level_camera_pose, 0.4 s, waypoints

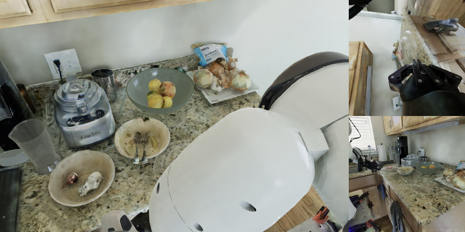R -11 632 332, 46 33 82, -18 94 -28, 9. Camera 741, 0 69 72, 100 0 0
R497658333546533582482594472009

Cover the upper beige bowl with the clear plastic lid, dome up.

R467654332507532595498595468000
